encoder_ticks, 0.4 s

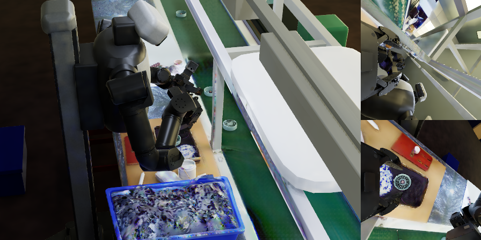R joints -17 -13 61 -116 48 45 89, 215 115 55, -22 45 -87, 91 42 -1, 80. L joints 11 35 4 -91 66 28 -92, 312 198 257, 11 -84 53, -79 24 56, 80. Camera -136 -1942 1543, 15 82 -56, 98 -18 0
1853,1900,2739,725,2592,2563,3063,80,2173,2441,2088,1011,2794,2362,997,80

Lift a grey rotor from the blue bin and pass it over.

1807,1730,2726,515,2504,2597,3128,80,2173,2441,2088,1011,2794,2362,997,80
